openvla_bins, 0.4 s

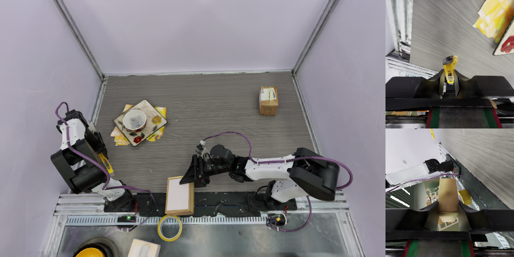R -29 213 826, -91 28 29, 40 51 76, 42. L -401 127 936, 2 49 87, 86 -46 24, 24. Camera 944, -3 -50 -86

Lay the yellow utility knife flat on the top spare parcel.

146 57 186 131 171 181 0 127 128 128 128 128 127 0
